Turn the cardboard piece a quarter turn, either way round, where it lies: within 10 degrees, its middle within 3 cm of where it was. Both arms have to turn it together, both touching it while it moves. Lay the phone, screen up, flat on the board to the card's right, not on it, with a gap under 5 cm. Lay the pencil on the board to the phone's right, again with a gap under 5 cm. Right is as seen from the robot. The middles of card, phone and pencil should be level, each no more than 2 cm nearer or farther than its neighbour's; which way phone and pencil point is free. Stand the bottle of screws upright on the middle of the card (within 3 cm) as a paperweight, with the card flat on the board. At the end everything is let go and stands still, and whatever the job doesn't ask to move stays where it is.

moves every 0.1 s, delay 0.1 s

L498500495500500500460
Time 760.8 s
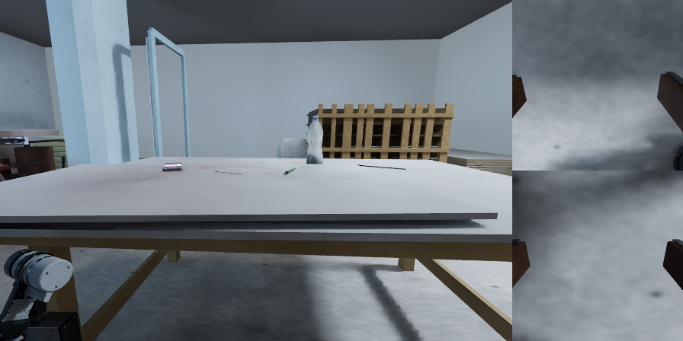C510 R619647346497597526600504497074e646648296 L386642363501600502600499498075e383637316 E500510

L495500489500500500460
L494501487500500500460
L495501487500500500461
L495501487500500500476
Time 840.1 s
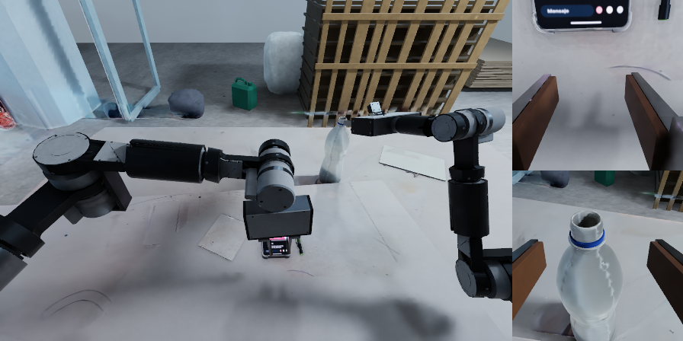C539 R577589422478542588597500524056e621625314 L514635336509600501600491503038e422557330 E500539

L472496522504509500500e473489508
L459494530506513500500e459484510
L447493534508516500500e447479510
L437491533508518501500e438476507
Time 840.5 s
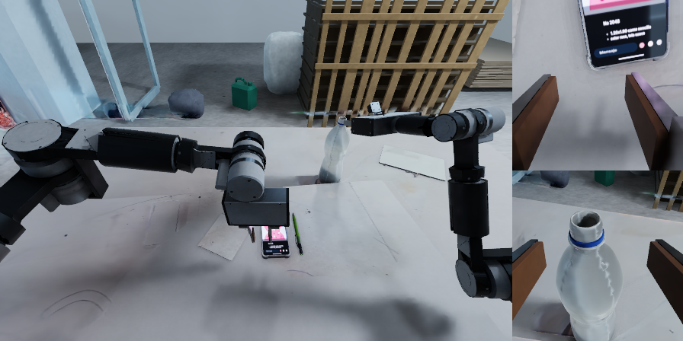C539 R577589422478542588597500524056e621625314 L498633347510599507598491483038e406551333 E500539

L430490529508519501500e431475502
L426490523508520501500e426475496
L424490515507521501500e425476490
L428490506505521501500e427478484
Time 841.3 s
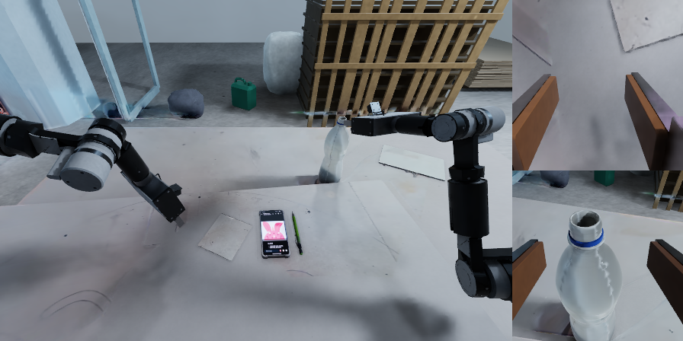C539 R577589422478542588597500524056e621625314 L442627353517597516570499429038e352535324 E500539

L473496488502509499500e467496482
L485498492501505499500e482498489
L495499497e493499496
hold
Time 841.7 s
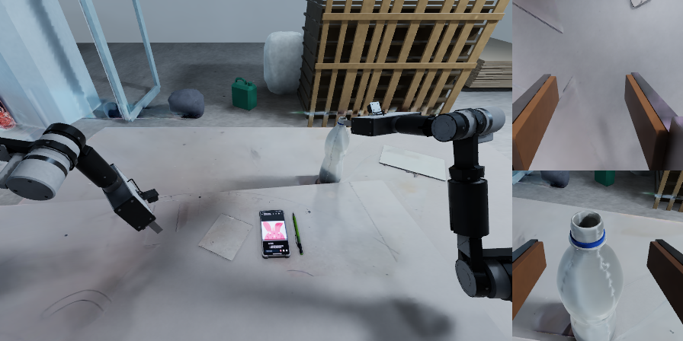C539 R577589422478542588597500524056e621625314 L435626349520596517564500423038e341533318 E500539

hold
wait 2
R498503505
R496505510
R495506512
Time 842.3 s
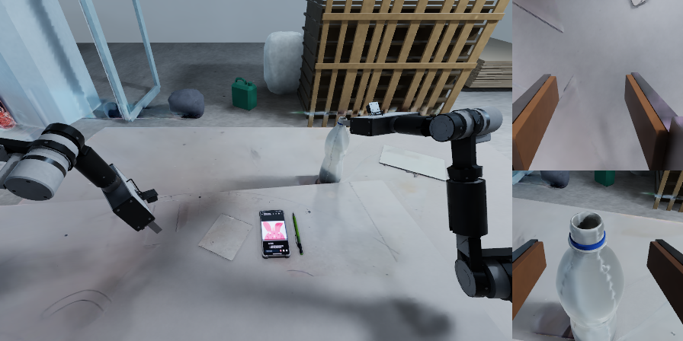C539 R576590424478542588597500524056e620625314 L435626349520596517564500423038e340533318 E500539

R496506512
R496506511e487502500
R495506511e484502499
R495505508
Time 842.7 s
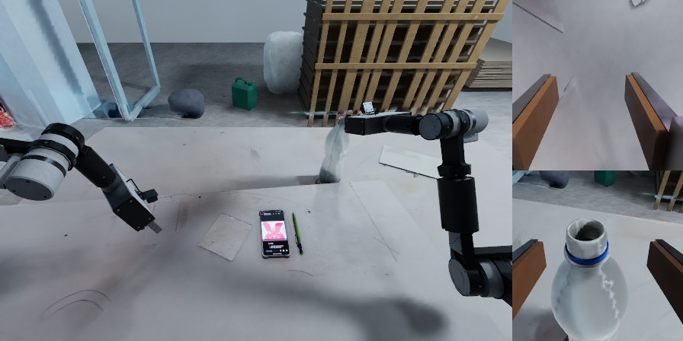C539 R574592429478542588597500524056e617625315 L435626349520596517564500423038e340533318 E500539

R497505509
R496506511
R495506511
R495506511e488500500
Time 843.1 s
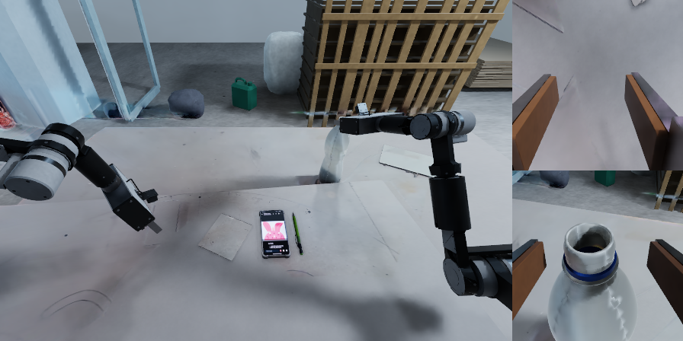C539 R573595433478542588597500524056e614625315 L435626349520596517564500423038e340533318 E500539

R496506512e486500500
R495507511
R496505508
R498502504500500500460
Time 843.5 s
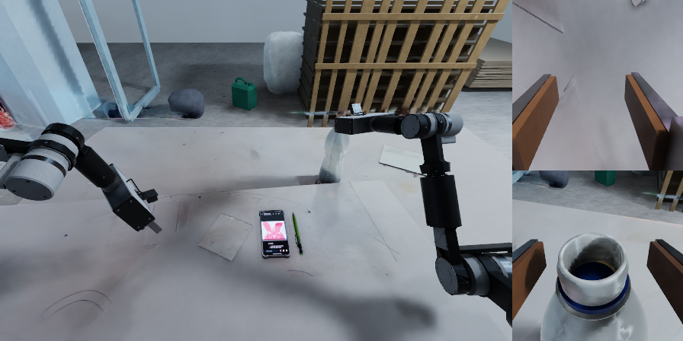C539 R571597438478542588597500524056e610625315 L435626349520596517564500423038e340533318 E500539

R500500501500500500460
R500500500500499500465
R500500500500499500476
R500500500500500500476
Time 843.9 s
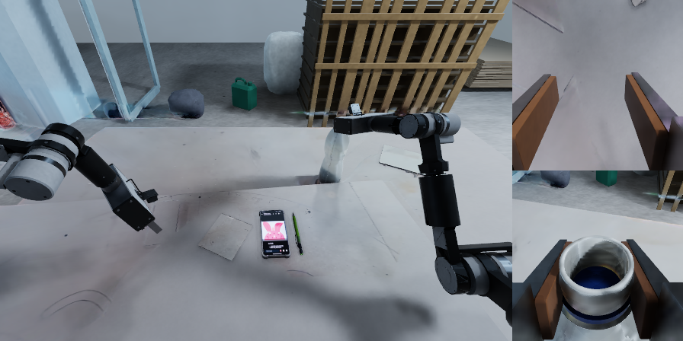C539 R571597438477542588597500525025e610624316 L435626349520596517564500423038e340533318 E500539

R500500500500500500476
R500480499
R501460498
R502446494e488472518
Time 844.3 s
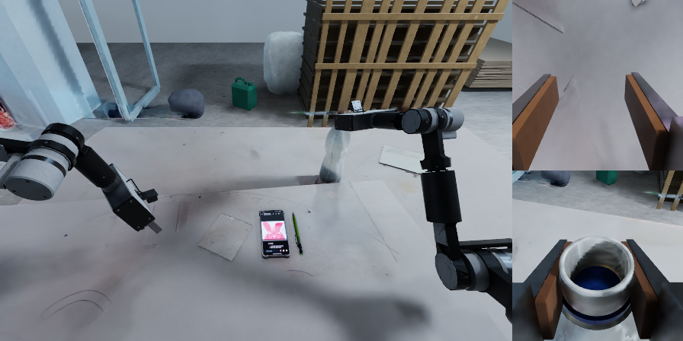C539 R571590437478543587597500525025e609620319 L435626349520596517564500423038e340533318 E500539

R502442490e485470518
R500465494
R500489499
hold
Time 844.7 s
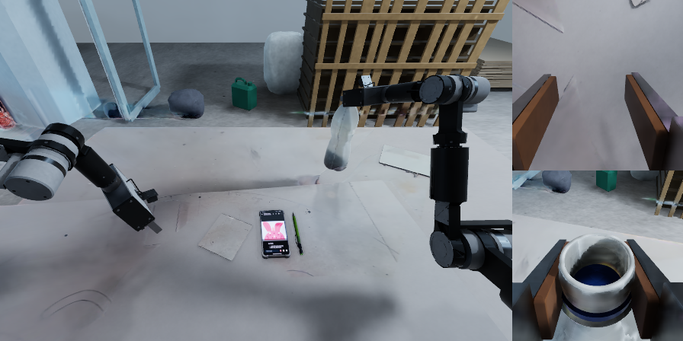C539 R572576435477543588597500525026e606613323 L435626349520596517564500423038e340533318 E500539

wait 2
R486501496500497500490e496500500
R449504484500489500490e487503498
R406508465499478499490e477506495
R375511443499469499490e468508492
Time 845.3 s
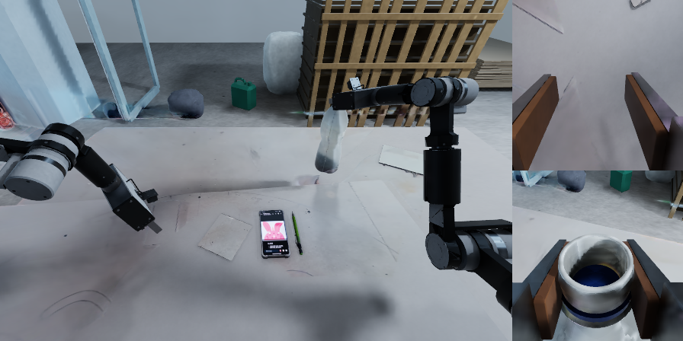C539 R550577427463543582591499542026e600614322 L435626350520596517564500423038e340533318 E500539

R361511421499464500490e463510489
R363510402499462500490e461510487
R378507392500462501490e463509485
R402505395500466501490e468508485
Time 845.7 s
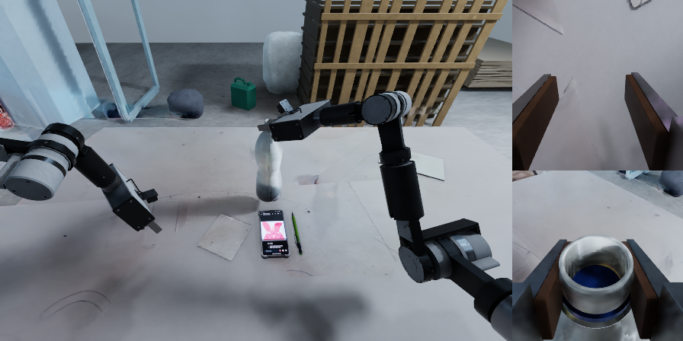C539 R493581388424543549554500584025e586617318 L435626349520596517564500423038e340533318 E500539

R431503413500474501490e475505488
R461500446500485501490e485503492
R486500480500494500490e494501497
R498500496
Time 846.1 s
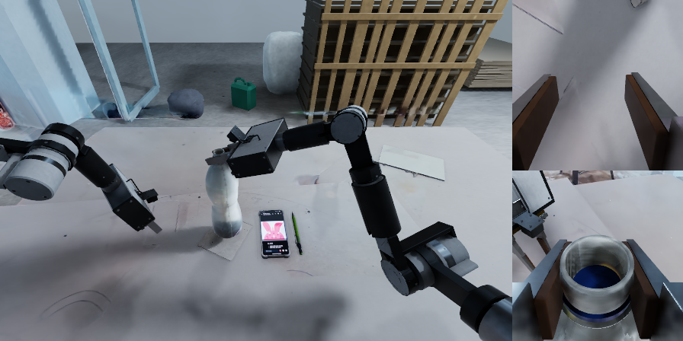C539 R473582363414543528531500595025e578619314 L435626349520596517564500423038e340533318 E500539

hold
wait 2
R500501500
R500502500
R500502500
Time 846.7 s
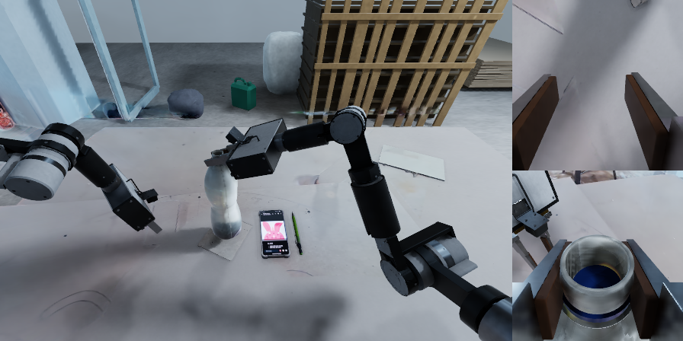C539 R473582363414543528531500595025e578619314 L435626349520596517564500423038e340533318 E500539

R500502500
R500503500
R500503500
hold
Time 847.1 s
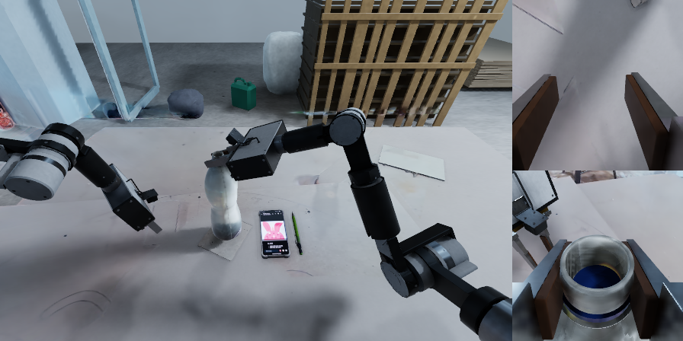C539 R473583363414543528531500595025e578620314 L435626349520596517564500423038e340533318 E500539

R500502500
R500502500
R500502500
R500503500
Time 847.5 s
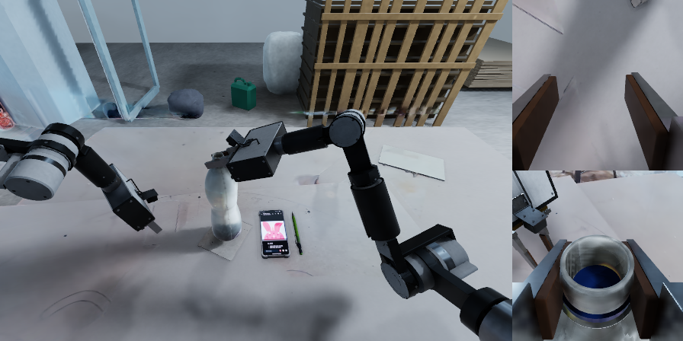C539 R473584363414543528531500595025e578620313 L435626349520596517564500423038e340533318 E500539

R500503500
R500503500
hold
R500502500
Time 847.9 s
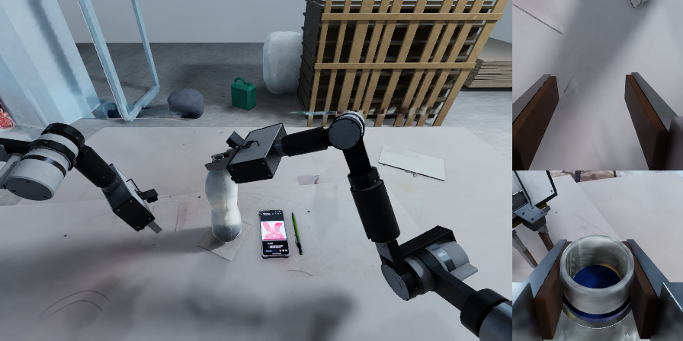C539 R473585363414543528531500595025e578621313 L435626349520596517564500423038e340533318 E500539

R500502500
R500502500
R500502500
R500503500
